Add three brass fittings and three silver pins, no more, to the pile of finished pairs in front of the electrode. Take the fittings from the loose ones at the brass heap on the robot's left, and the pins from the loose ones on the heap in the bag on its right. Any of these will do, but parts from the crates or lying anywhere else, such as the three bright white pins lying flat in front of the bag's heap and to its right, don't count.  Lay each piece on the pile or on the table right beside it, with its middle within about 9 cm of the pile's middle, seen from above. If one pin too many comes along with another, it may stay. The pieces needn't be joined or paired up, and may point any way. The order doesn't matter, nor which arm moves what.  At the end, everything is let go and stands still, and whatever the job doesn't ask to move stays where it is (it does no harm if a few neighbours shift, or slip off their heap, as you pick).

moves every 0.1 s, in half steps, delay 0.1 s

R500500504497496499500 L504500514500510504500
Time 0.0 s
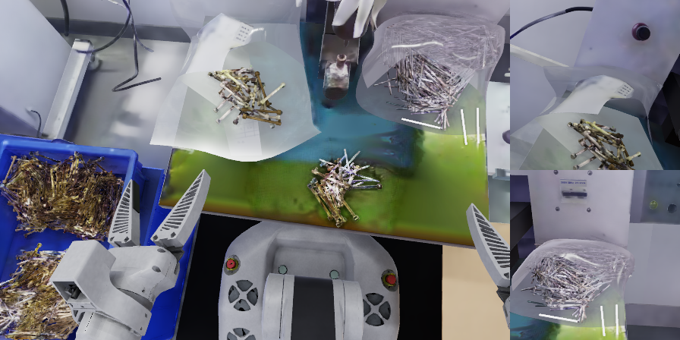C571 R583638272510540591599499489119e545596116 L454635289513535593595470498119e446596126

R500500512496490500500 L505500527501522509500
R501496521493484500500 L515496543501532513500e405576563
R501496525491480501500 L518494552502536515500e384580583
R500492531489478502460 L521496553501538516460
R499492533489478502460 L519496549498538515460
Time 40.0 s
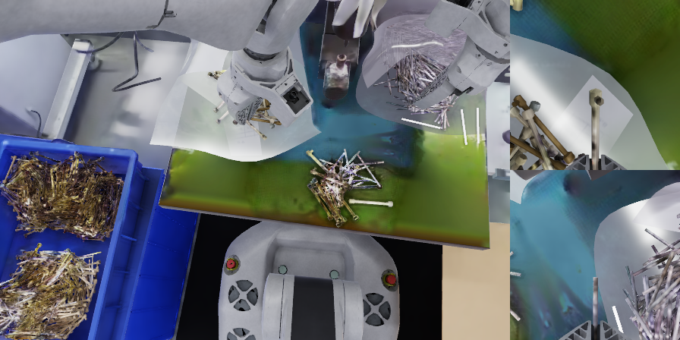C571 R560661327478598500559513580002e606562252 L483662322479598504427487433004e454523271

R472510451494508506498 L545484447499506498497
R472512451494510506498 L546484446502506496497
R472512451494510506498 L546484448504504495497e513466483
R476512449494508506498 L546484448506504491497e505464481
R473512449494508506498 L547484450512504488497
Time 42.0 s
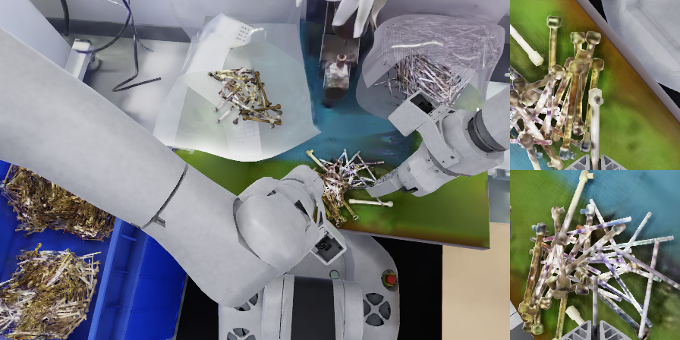C571 R540676292463593493572533560002e618572239 L509677294514592536424533444004e448533275

R499520498 L503518501
R499516498 L504514500e514502501
R499516498e498494504 L504512500e514500501
R500512500e498492504 L506508499
R496502509 L503510498
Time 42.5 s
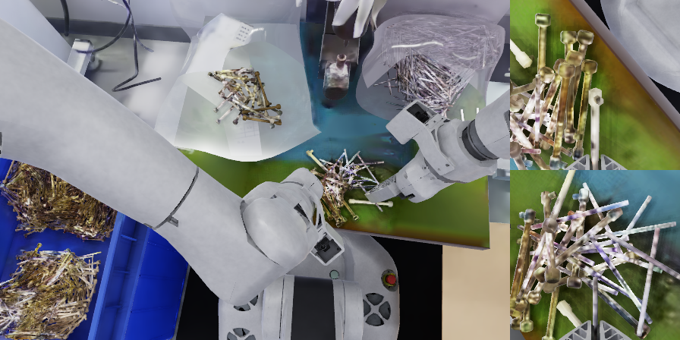C571 R541680291463593493572534560002e617573239 L508680294514592536424534444004e450535275

R496506505 L505512497
R497510502 L507512496
R500510500500500500514 L507508496499502498514
R500506500500500500507 L505504497499502498508e506496499
L506502499499500498507e508494497
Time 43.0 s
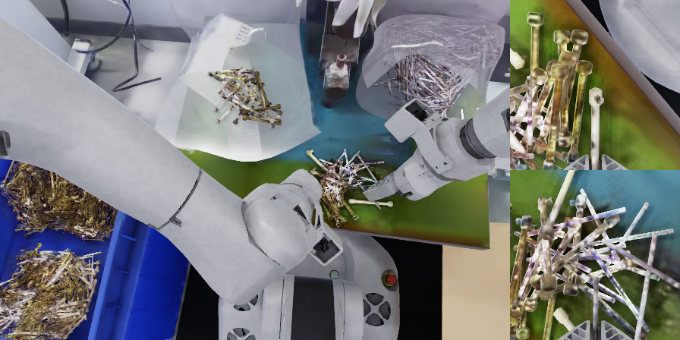C571 R540680292463593493573534560010e617573240 L508682294514592536424533444012e451536275

L507498500
L506500499
L506500499
L506500499
L504500500
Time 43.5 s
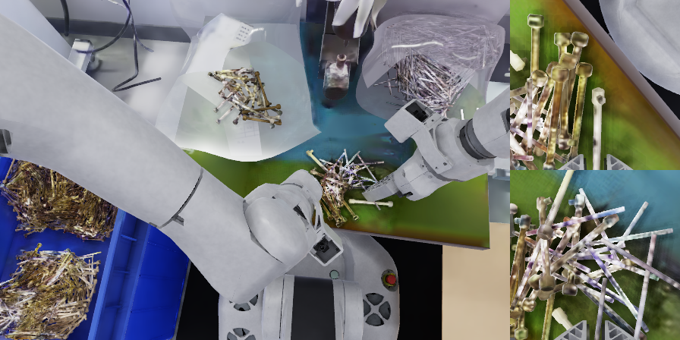C571 R540681292463593493573534560009e617573240 L508682294514592536425534444012e451535275

hold
hold
hold
R502472499 L497470499
R505444497 L496442500
R521420489 L482414509
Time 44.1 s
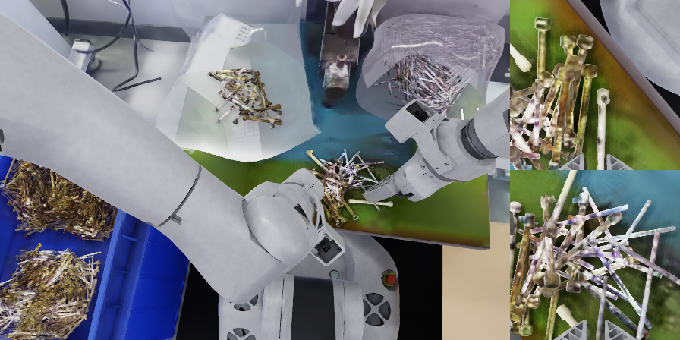C571 R540678291463592493572534560009e618572239 L509679293514592536424534444012e450532274

R535408485 L471402513
R546412479 L464400518
R547418478 L462404519
R526448489 L479440515
R507476500 L497474511
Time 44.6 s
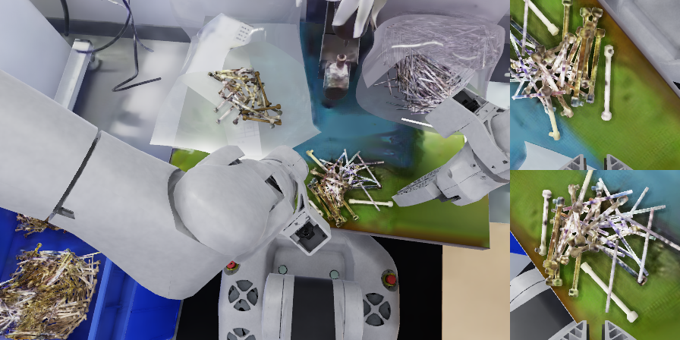C571 R549661285463593493573534560009e625564232 L502658296514593535424533443012e440513265

R497490502 L498496501
R497492502
R497492502
R497492502
R498494501
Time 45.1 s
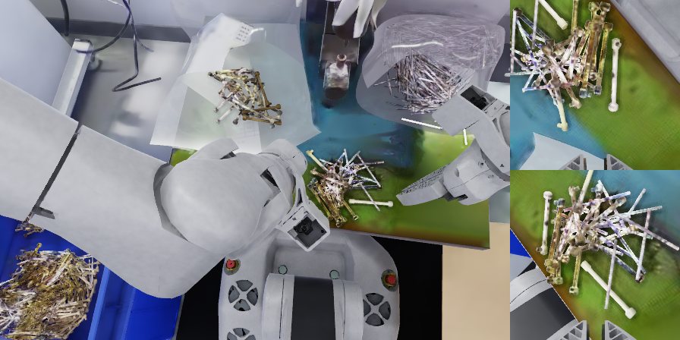C571 R550659285463593493573534560009e625563231 L502656296515592536425534444012e438511263

R498496501
hold
hold
hold
hold
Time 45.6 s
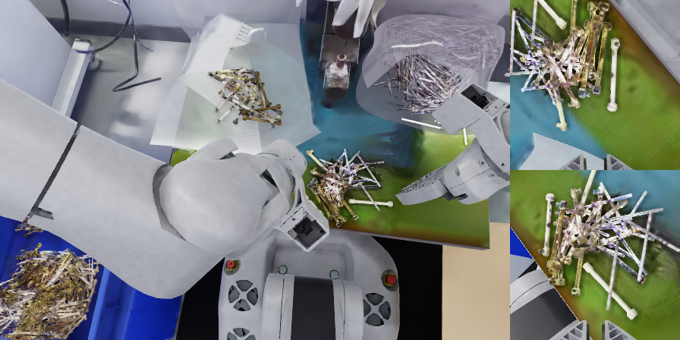C571 R550659285463593493572534560009e626563231 L501656296515592536425534444012e438511263

hold
hold
hold
hold
hold
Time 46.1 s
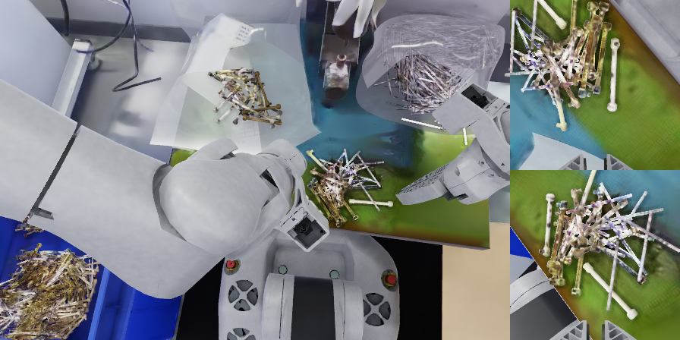C571 R550659285463593493572534560009e626563231 L501656296515592536425534444012e438511263

hold
hold
hold
hold
hold
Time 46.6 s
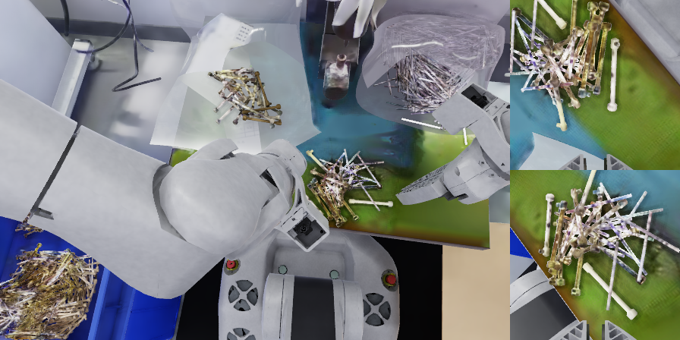C571 R550659285463593493573534560009e626563231 L501656296515592536425534444012e438511263

done
